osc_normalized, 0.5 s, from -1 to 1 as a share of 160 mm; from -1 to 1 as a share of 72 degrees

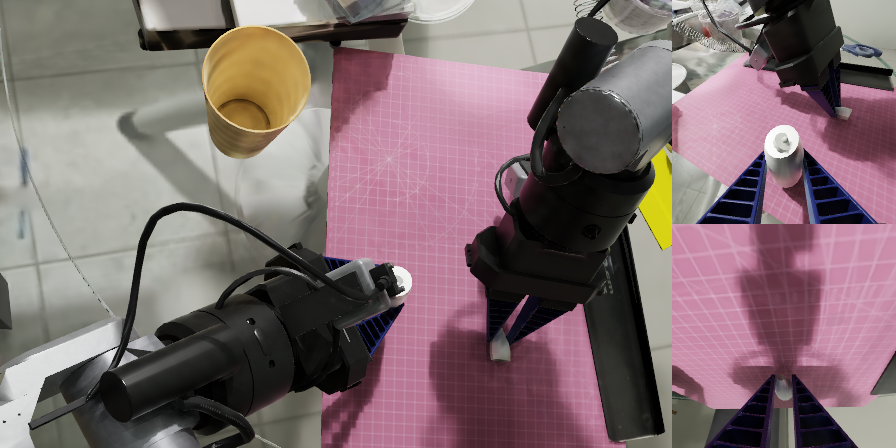R 239 -170 20, -45 8 -89, -17 -98 0, 18. L 276 -47 65, 36 -84 -41, -92 -39 0, 34. Camera 148 200 915, 21 -23 -95, -5 -97 22

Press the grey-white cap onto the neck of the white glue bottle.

[0.034, 0.137, 0.376, 0.097, -0.279, 0.105, 1.00, 0.000, 0.000, 0.000, 0.000, 0.000, 0.000, 1.00]
